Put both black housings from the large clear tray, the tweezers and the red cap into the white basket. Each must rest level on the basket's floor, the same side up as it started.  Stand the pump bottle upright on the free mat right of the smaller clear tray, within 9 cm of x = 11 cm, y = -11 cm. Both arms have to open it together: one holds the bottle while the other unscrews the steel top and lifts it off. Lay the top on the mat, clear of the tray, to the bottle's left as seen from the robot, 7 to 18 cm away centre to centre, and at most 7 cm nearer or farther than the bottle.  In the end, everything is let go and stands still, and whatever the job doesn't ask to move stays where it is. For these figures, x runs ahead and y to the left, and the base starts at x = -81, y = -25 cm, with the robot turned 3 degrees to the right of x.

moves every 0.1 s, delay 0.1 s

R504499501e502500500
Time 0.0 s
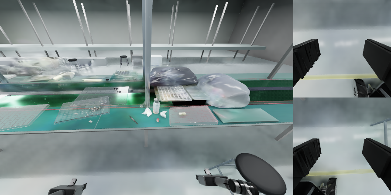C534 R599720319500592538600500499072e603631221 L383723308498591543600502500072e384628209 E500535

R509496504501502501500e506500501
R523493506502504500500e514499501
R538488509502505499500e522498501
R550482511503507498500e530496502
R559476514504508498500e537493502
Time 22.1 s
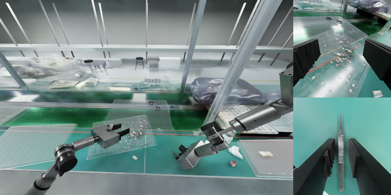C534 R547660325476593529577500564022e615540316 L463631356563539568577482439072e387633247 E500535

R500500500500500500495
R500500500500500500492
R500500500500500500495
R500500500500500500495
R500500500500500500495
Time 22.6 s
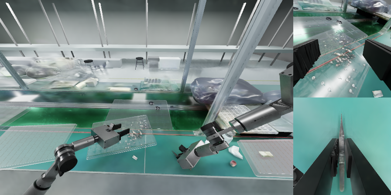C534 R547660325476593529577500564010e615540316 L463631356563539568577482439072e387633247 E500535

R500500500500500500495
R500500500500500500495
R500500500500500500495
R500492500500500500505
R500484500
R511476502498505500500
R523471504495511499500
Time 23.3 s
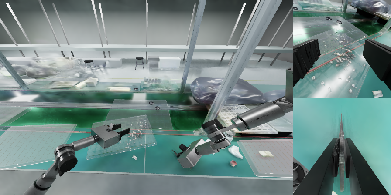C534 R548655325476593529578500563008e618536314 L463631356563539568577482439072e387633247 E500535

R533468507494514499500
R539467508493516500500
R543468508493517500500
R543469508493516499500e539485471
R543469508493517499500e537489470
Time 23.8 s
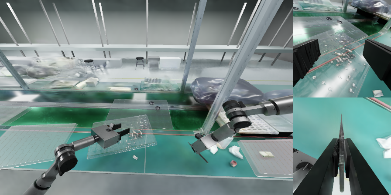C534 R568639328486597521592505539008e637526303 L463631356563539567577482439072e387633247 E500535

R543469508493517500500
R543470508493516500500
R543470508494516500500
R543470508494516500500
R543471508493517499500
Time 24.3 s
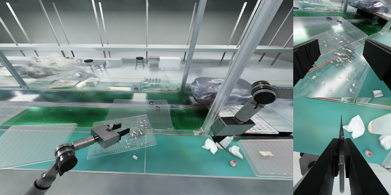C534 R593622331494599510600506508008e654524288 L463631356563539567577482439072e387633247 E500535

R543471508493517499500
R543471507493516500500
R543471507493516500500
R543472508493516499500
R539475507494515499500
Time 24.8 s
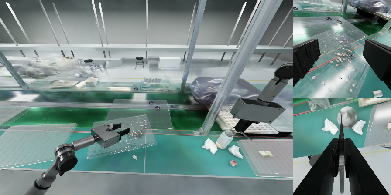C534 R618606335497600497597502476008e661526280 L463631356563539567577482439072e387633247 E500535

R533478506495513500500
R518488504497506500500
R503498502
hold
hold
